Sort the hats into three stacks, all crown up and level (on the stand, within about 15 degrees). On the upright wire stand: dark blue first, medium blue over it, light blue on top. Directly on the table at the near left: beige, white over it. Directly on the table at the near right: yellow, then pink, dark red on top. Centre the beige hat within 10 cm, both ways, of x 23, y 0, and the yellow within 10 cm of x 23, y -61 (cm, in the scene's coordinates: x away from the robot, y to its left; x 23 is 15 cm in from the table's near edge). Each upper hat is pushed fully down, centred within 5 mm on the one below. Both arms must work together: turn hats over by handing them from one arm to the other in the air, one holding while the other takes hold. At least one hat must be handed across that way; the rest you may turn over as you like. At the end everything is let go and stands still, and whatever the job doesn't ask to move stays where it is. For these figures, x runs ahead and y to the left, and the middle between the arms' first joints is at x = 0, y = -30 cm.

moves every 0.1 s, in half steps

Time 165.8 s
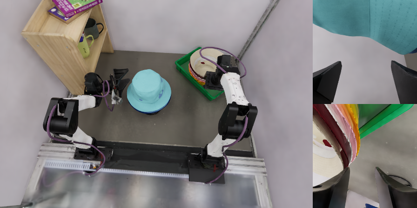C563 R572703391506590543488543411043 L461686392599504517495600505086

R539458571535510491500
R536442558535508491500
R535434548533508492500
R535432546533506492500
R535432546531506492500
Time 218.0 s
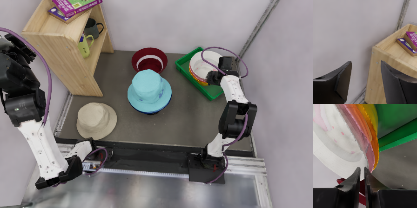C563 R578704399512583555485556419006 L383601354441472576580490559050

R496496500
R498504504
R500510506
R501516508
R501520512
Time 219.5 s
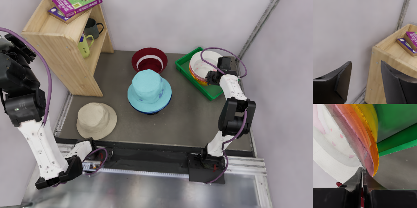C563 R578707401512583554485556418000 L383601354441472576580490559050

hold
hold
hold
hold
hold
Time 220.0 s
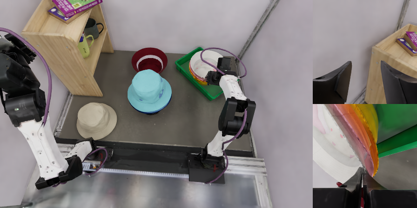C563 R579707402512582555485557419000 L383601354441472576580490559050

hold
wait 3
R498478494
R497456492
R497424490
R499392488
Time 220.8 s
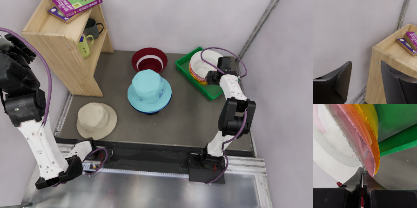C563 R579705402512582555485557419000 L383601354441472576580490559050

R499350488
R499330482
R496352474
R496390466490500501500
R493456460482500503500
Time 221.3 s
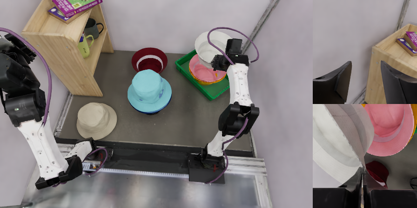C563 R579676405513577562486564424000 L383601354441472576580490559050

R495496462478500504500
R496516470480500503500
R496514478484500501500
R497502484490500501500
R499496486494500500500
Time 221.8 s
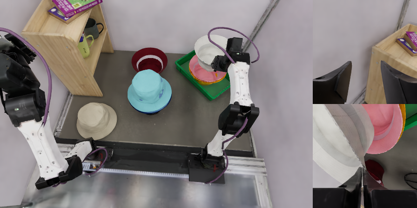C563 R579677401512581557485558420001 L383601354441472576580490559050

R501496490
R501498492
R500500496
hold
hold
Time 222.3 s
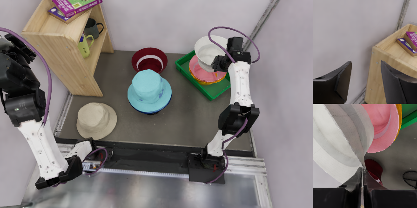C563 R579677400512583555485556419001 L383601354441472576580490559050

hold
hold
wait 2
R500476494511486485500
R499454488522472468500
R494416466538450447500
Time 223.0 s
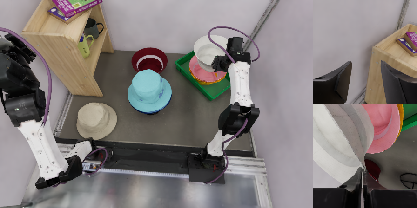C563 R579676400513581558493559419000 L383601354441472576580490559050

R486380443553434430500
R473348426566420419500
R465334424574412415500
R469344428570420415500
R475360432566432417500
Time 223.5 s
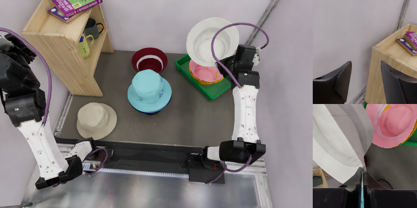C563 R574651384509549587552572454000 L383601354441472576580490559050

R487374435562450415500
R497378434564464415500
R503374434566480411500
R507368431568494407500
R507370427569510403500
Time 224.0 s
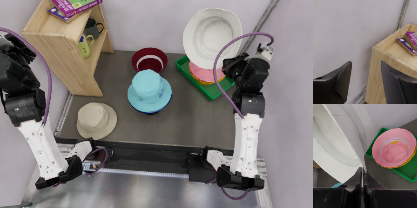C563 R572630369508512599588547488001 L383601354441472576580490559050

R509372425569522403500
R490386422567524405500
R480392421568526407500
R460404423566520409500
R450412423564516411500
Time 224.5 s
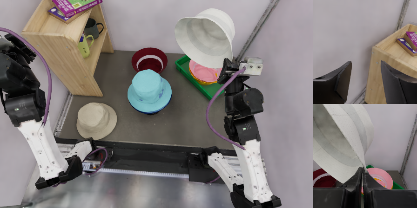C563 R562613354501470595600495497000 L383601354441472576580490559050

R444422424564512415500
R437432428562510417500
R437438428565512421500
R440436424569516423500
R432438423572512437500
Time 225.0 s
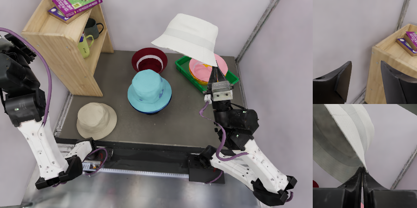C563 R545604341475444579586450492000 L383601354441472576580490559050

R418442420573504449500
R383460428565490461500
R351480440558482468500
R319512459548480469500
R301534468542480467500
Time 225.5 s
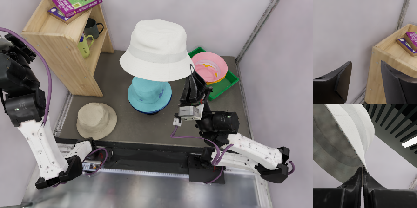C563 R518600332452431555574435483001 L383601354441472576580490559050

R299546470538480467500
R307548466538480469500
R319542465534480476500
R339524461535480485500
R356516470530480496500
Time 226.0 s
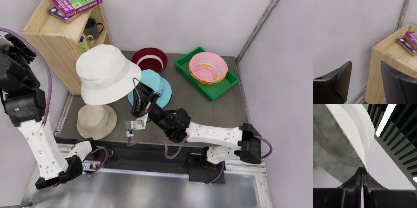C563 R475618331428443540555418481000 L383601354441472576580490559050

R368520477526482500500
R381542488520484503500
R386560498516486501500
R394584506510486499500
R399598513506488496500
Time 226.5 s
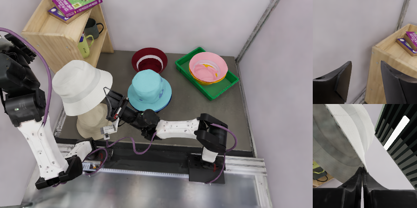C563 R446638333419450531546413481000 L383601354441472576580490559050

R405608521504490494500
R406612527502492494500
R414606528502492494500
R422602532500496494500
R448578524500496498500
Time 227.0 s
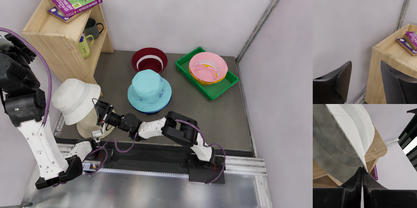C563 R425669339412464530533407485000 L383601354441472576580490559050

R469554514500496500500
R486540505500496500500
R496532502500496500500
R500528502500496502500
R500532502500496500500
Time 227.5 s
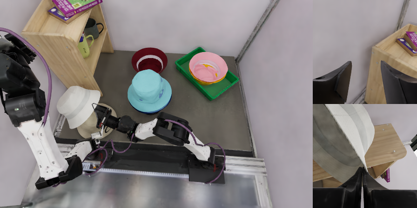C563 R421683341409472531525404487000 L383601354441472576580490559050

R504516500
R506500500500496506500
R508484497501496508500
R510480497503496510500
R510482497503496510500
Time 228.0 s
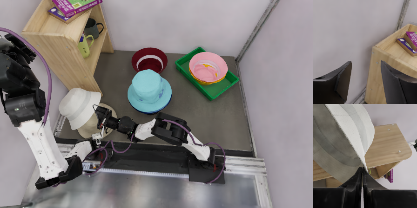C563 R421687341409474531523403488000 L383601354441472576580490559050

R510480497503496510500
R508484497501496508500
R506490498500498506500
R504496498
R504500498
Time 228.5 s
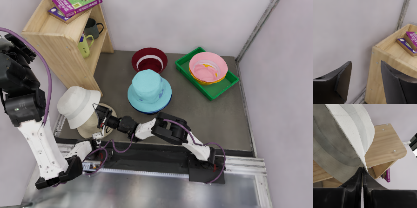C563 R422684341409470530528405486000 L383601354441472576580490559050

R502504498
R502508498
R500508500
R500506500
hold
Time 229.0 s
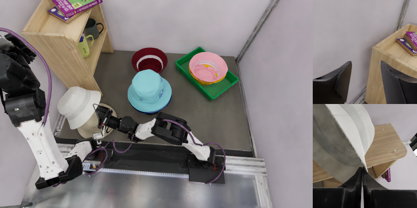C563 R422684341409470530528405487000 L383601354441472576580490559050

hold
R502510498
R506520498500500500500
R510526497500500502500
R512530497502500504500
R512536495
R512538495502498504500
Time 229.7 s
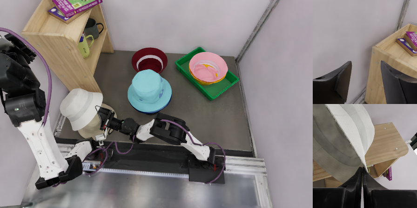C563 R424689340409469529528405487000 L383601354441472576580490559050

R508546497500498500500
R506552500500498496500
R514556497497500490514
R522558494495500484506
R530554492495500484506
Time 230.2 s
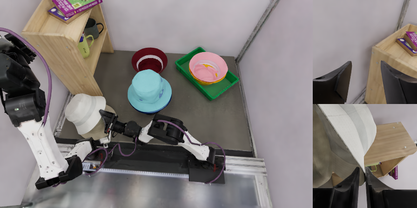C563 R427699339408475529522403489007 L383601354441472576580490559050

R531548492495500482500
R530542492495500484500
R528544492495500480500
R522548492495500480500
R518556493492500476500
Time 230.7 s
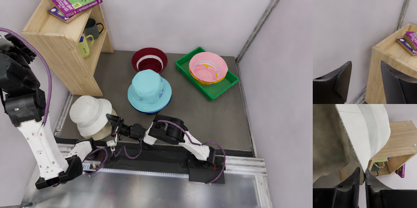C563 R433708337406483530515401492007 L383601354441472576580490559050

R512574495492500470500
R510592495489500465500
R506596498487500461506
R504602498487500455506
R500600500487500453506
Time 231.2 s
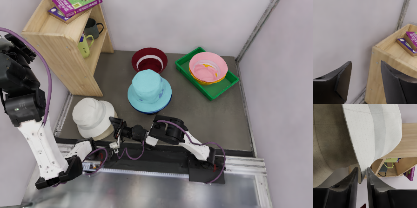C563 R435718336405496530502400496014 L383601354441472576580490559050

R498576500489500461500
R498558502490500467500
R498544502492500470500
R498536502492500472504
R500532502492500472500
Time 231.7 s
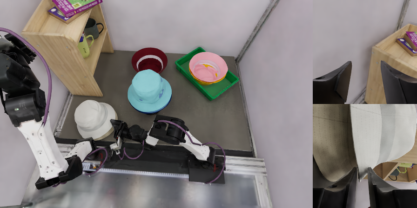C563 R435726336405511530488401500019 L383601354441472576580490559050

R500530502492500472505
R500528502494500474500
R500526502494500474505
R500524502494500474500
R496508504497500480505
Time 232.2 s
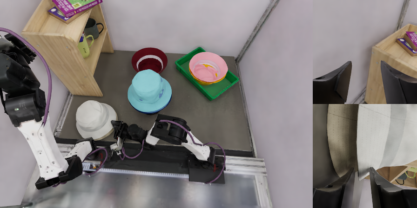C563 R436731336407523529477403504025 L383601354441472576580490559050

R490488505499500488500
R488468507502500498500
R485454509504502504500
R494454506504502506500
R506460502504502506500
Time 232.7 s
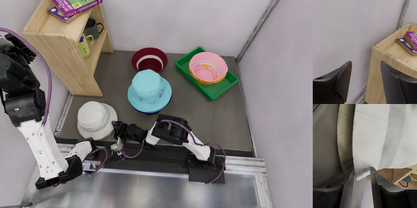C563 R437733335408528528473404506027 L383601354441472576580490559050

R514462499504500506500
R522466496504500506500
R518466497504500506500
R514472499504502506500
R512478499504502504500
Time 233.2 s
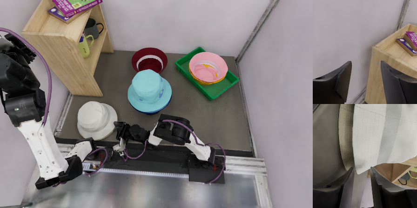C563 R440732334408527528473404506027 L383601354441472576580490559050

R512482499502500502500
R514484499502500500500
R512482499
R506478502
R502476504
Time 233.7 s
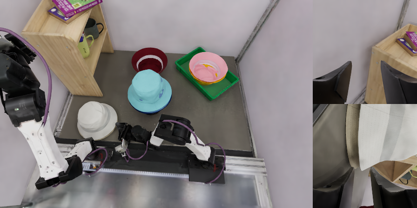C563 R443733333408529528472404506027 L383601354441472576580490559050

R500476504
R498476504
R500476504
R500476504
R500480504
R500490504
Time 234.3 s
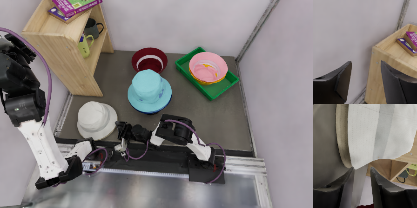C563 R442729334408526529475403505027 L383601354441472576580490559050

hold
R500508500
R500510498
R500508498
R500508498
R500508498
